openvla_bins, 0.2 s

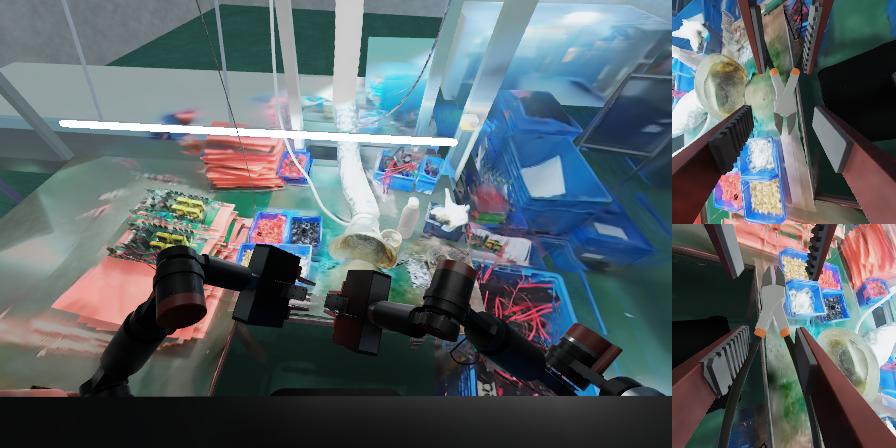R -8 176 611, -49 14 86, 24 -93 29, 35. L -67 159 607, 53 36 77, -23 93 -28, 49. Base. Camera 817, 0 -64 -77

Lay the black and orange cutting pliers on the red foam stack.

128 128 128 128 128 128 0 129 129 130 128 128 128 170 128 128 128
